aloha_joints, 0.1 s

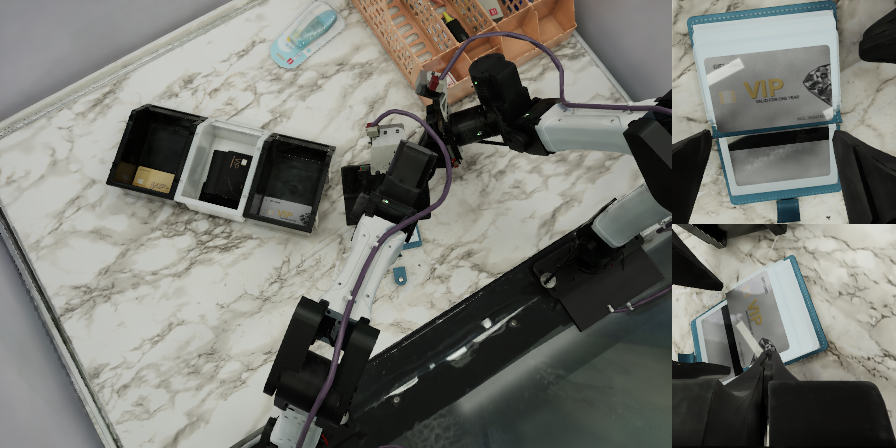R joints 10 91 34 16 -51 -1, 298 -120 65, 35 84 -41, 67 -53 -51, 0. L joints -56 109 74 -25 -13 -28, 264 -40 46, 45 -26 -85, -44 -90 4, 87. Camera 49 195 1062, 22 -14 -97, -53 -85 0
[-0.979, 1.905, 1.283, -0.437, -0.226, -0.482, 0.99, 0.180, 1.590, 0.596, 0.271, -0.884, -0.019, 0.00]

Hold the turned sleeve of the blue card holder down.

[-0.979, 1.902, 1.279, -0.448, -0.225, -0.493, 1.00, 0.170, 1.594, 0.598, 0.307, -0.894, -0.005, 0.00]
